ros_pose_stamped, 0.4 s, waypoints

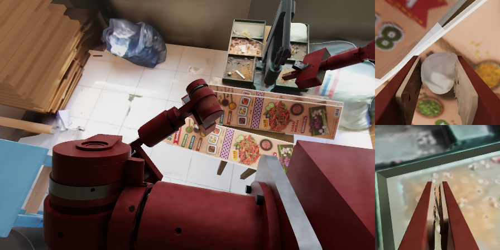R 571 -27 693, 19 59 -79, 95 -31 0, 2. L 321 305 674, 6 2 -100, -72 -69 -5, 23. Camera 27 244 1387, 37 14 -92, 16 -98 -8
right_pose: {position: {x: 0.5707, y: -0.0269, z: 0.6930}, orientation: {x: -0.764, y: -0.556, z: -0.265, w: 0.191}}
right_gripper: {position: 0.0022}
left_pose: {position: {x: 0.3213, y: 0.3052, z: 0.6741}, orientation: {x: -0.919, y: 0.392, z: -0.023, w: 0.020}}
left_gripper: {position: 0.0228}

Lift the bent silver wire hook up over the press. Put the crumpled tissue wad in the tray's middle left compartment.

right_pose: {position: {x: 0.5688, y: -0.0251, z: 0.7278}, orientation: {x: -0.764, y: -0.554, z: -0.266, w: 0.195}}
right_gripper: {position: 0.0000}
left_pose: {position: {x: 0.3203, y: 0.3067, z: 0.7082}, orientation: {x: -0.919, y: 0.392, z: -0.021, w: 0.021}}
left_gripper: {position: 0.0151}
